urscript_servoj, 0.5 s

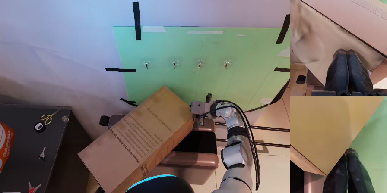R joints -41 -43 9 68 -13 -33 54, 387 -244 192, 61 47 -63, 79 -38 48, 0. L joints 42 12 10 -20 -24 2 -46, 179 156 192, 84 -48 -25, -41 -86 29, 0. Camera 3 4 946, 55 -9 -83, -26 -96 -6
servoj([-0.7235, -0.7565, 0.1490, 1.1894, -0.2270, -0.5787, 0.9493]) # right
rq_move(255) # right
servoj([0.7283, 0.2107, 0.1780, -0.3460, -0.4116, 0.0398, -0.8053]) # left
rq_move(255) # left

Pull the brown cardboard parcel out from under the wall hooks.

servoj([-0.2668, -0.8051, -0.0641, 0.7750, -0.0003, -0.4733, 0.7994]) # right
servoj([0.4623, 0.5037, 0.3035, 0.0086, -0.2512, -0.1886, -1.0224]) # left
